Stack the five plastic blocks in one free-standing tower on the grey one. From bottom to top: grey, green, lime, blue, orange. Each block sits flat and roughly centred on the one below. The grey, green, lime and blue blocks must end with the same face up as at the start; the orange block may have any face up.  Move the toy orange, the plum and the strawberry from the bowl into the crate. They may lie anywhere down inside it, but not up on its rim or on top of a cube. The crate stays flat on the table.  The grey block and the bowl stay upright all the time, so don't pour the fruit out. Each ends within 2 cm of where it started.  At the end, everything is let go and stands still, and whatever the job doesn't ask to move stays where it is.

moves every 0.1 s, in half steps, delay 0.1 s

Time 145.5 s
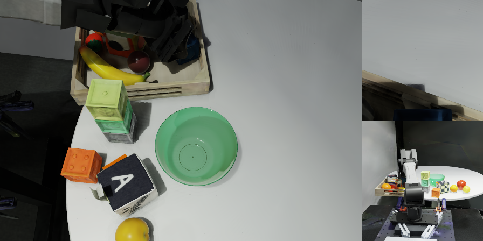C564 R493626360570560539547502412059

R500498500500500500460
R500498500500500500460
R500498500500500500460
R500498500500500500460
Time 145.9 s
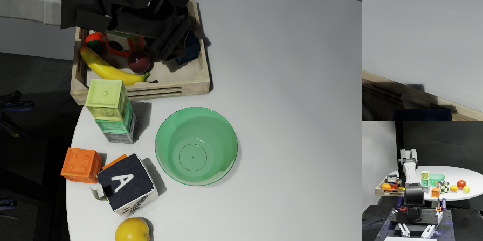C564 R493626360570560539547502412050

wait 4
R500476500
R500456498
R498448498502500498490
R496446497
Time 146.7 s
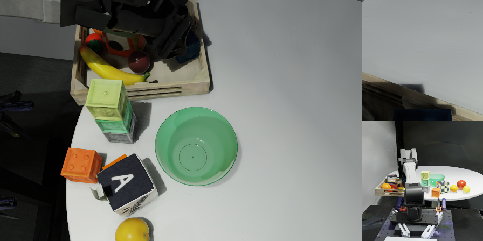C564 R493624360570560539547502412050

R492432499
R488420500503498496490
R480404496503500494490
R473394493
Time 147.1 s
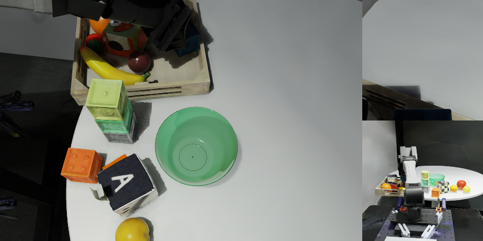C564 R493617359571559539547502412050

R466378473503512494490
R462368454503524492490
R450376428503532494490
R451382412503536494490
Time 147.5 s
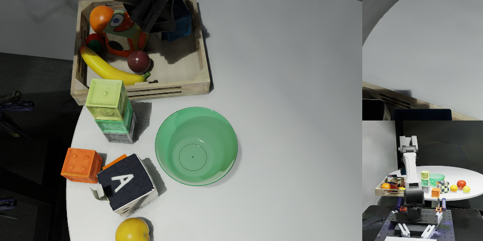C564 R486600356573558536543502410050

R454408410501532494490
R460434407500532498490
R460458411500528502490
R457472415499526504490
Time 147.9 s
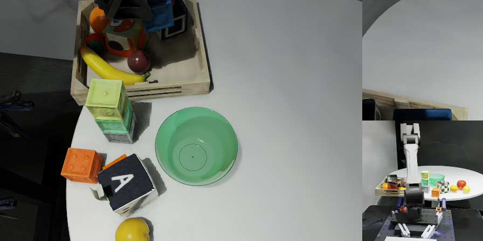C564 R479584345579555526530501405050

R450476418499526506490
R450472420499524506490
R450472418499524504490
R447476413499524504490
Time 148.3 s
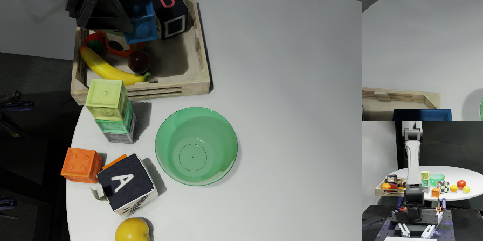C564 R473579334581556517520501402050

R447486411499524506490
R452498410499526506490
R455508412499526506490
R458514421499524506490
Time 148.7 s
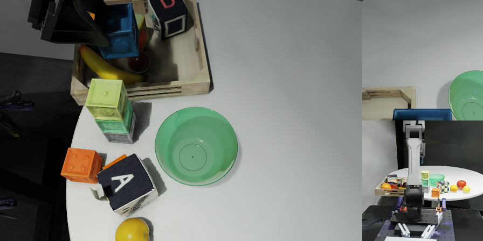C564 R467574321582556508509501400050

R464514432499520504490
R472518452499516504490
R480522468500514502490
R486524477500512502490
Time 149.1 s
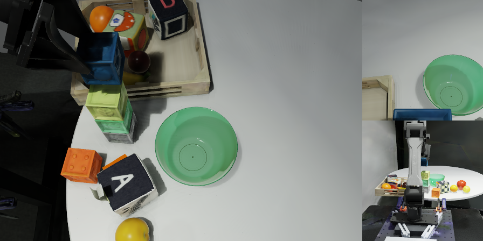C564 R463577312581559500500500400050

R487522481500510500490
R489518482500510500490
R491516480500508498490
R491516480500508498490
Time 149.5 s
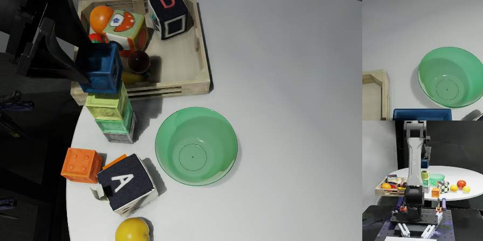C564 R461580311580560498498499400050

R490518480500510498490
R491512482500508498490
R493506484500508498490
R496500487500506498490
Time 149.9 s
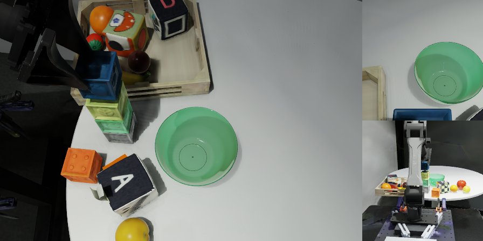C564 R461583310579561496496499400050

R496498487500506498490
R494498487
R494498487
R494498489
R496498491
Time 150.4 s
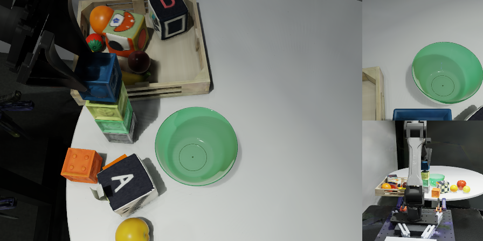C564 R460583309579561495494499400050

R498498498
hold
hold
hold
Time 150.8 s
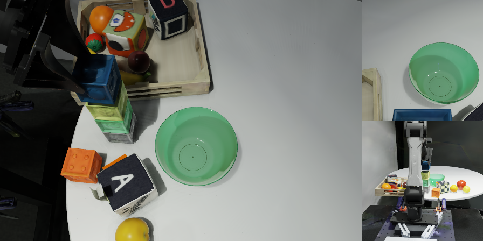C564 R460583308580560494493499400050

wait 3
R501504504500498498490
R502508509501498496490
R501514508
R499514508
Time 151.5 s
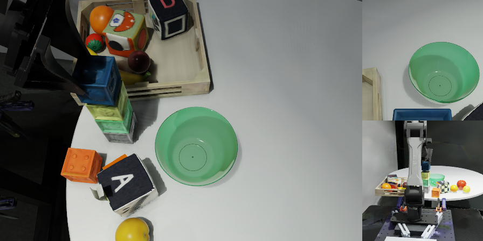C564 R460584308580560494493500400050

R499514506500498500490
R501508504
R503502505
R503502507
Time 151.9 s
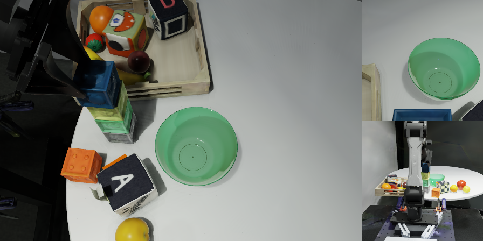C564 R459586308580560494493499400050

R503504507
R501504506
R501504504
R501504504
R499504504
R499504504
R501504504
R499504504
R500504502
R500504502
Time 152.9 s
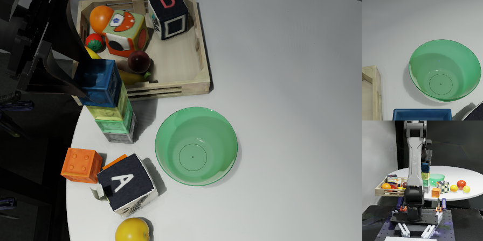C564 R460586308580559494493500400050

R500504500
R500504500
R500504500
hold
R500504500
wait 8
R500504500500500500524
R500502500500500500524
R500504500500500502524
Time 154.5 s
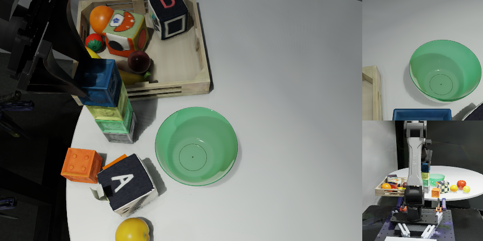C564 R460586308581559494493500400059

R498504500500500502505
R498504500
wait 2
R480474500
R462442499
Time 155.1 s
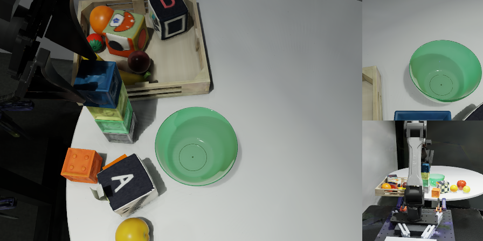C564 R460586308581559494493500400074

R447432500
R439420501
R438450495503500492500
R435496486503500494500
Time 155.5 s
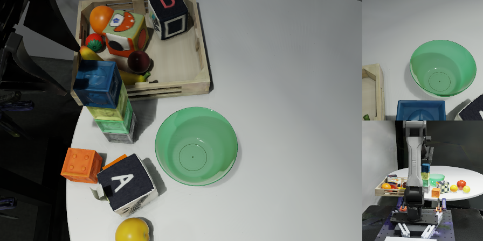C564 R454579308581559495494500400074

R443544477502498500500
R460560472
R483540472501498494500
R491528472500496490500
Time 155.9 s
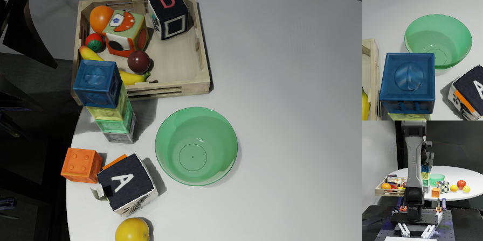C564 R443589305577564495494499400074

R498524475500496488500
R497528475500496488500
R489540470499496492500
R485548469499496494500
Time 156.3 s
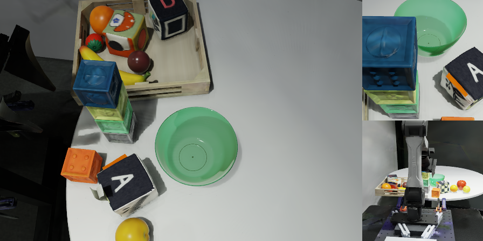C564 R440598301577564495495500400074

R484554466501498496500
R492536476
R492536478
R492536476499496494500
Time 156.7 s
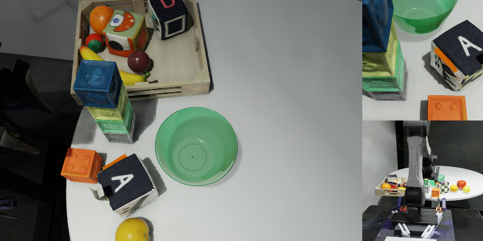C564 R435609296575566495494500400074

R489544472499496496500
R490540476
R493530480499498496500
R499518486499498494500
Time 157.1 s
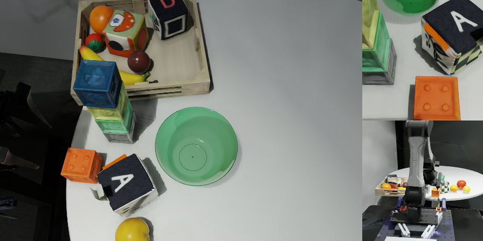C564 R431618292573568496495500400074

R501512486499498494500
R501510486
R500508488501500496500
R500508490
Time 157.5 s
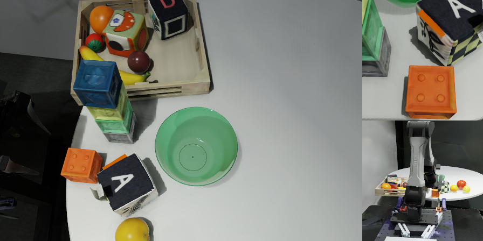C564 R429622290573568496495500400074

R500508490500500498500
R498508489
R498508491
R498506491
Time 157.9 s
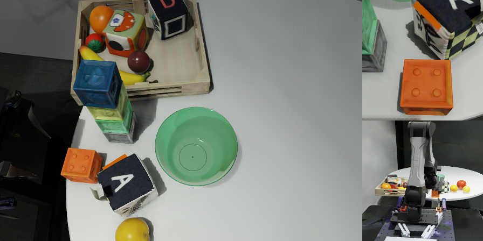C564 R428624289573569496494500400074

R501500494
R503496494
R507492495
R505494495
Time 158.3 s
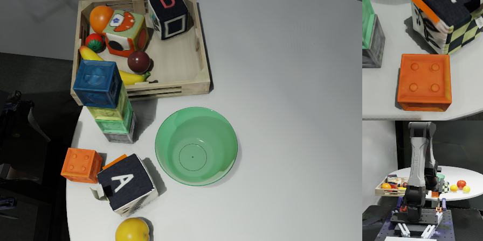C564 R428625289573569496495500400074

R505494495
R503494496
R503496496
R502496498
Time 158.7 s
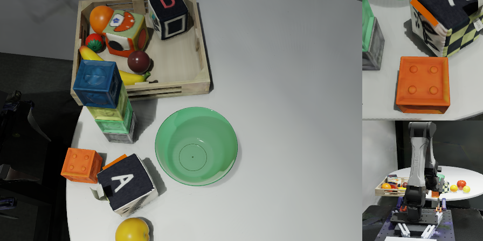C564 R428625288573568496495500400074

R502496498
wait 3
R527480499499502492500
R553464498499506484500
R574468497498506479500
R586476496498506477500
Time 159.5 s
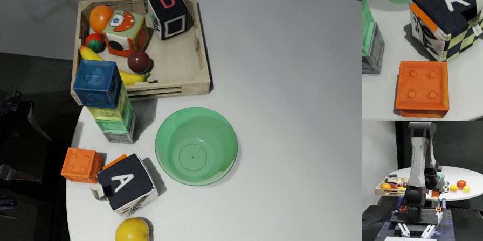C564 R430623288575566496495500400074

R574492495499506482500
R551510499500506490500
R536514501499506494500
R532514502499504496500
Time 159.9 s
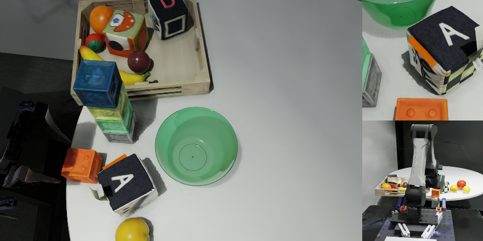C564 R439624287580560495494500400074

R530508502501504496500
R529506499501504496500
R527506499501504496500
R524508500
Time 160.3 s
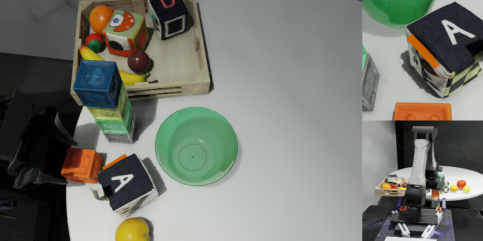C564 R442627287580560495494500400074

R522510500
R520506500
R518500499
R518494501
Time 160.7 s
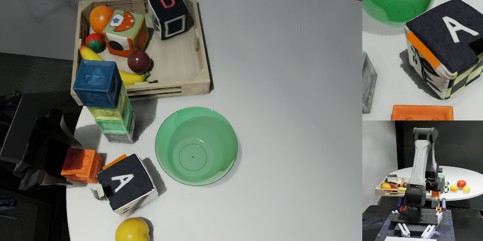C564 R443629287579561495494500400074

R516494501
R516494501
R512496500
R506500501
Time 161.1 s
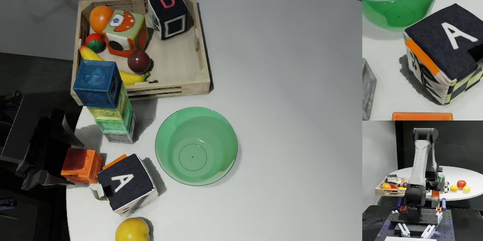C564 R444628287580559494493500400074

hold
hold
hold
hold
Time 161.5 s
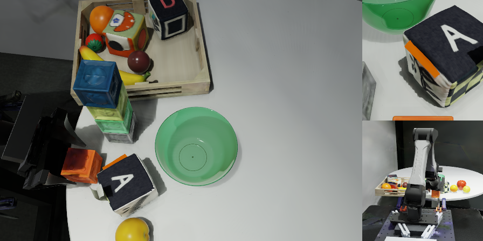C564 R445628287580559494492500400074

R500500500500500500460
R500500502500500502460
R500500502500500502460
R500500500500500502460
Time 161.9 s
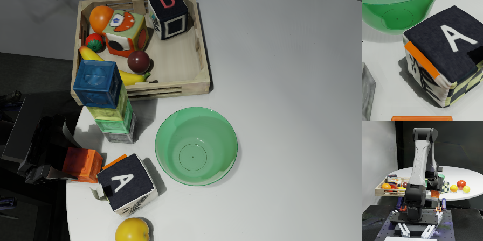C564 R445628287580559493492500400050

R498502500500500502460
R496502499500500502460
R496504499
R496504499
R496502499
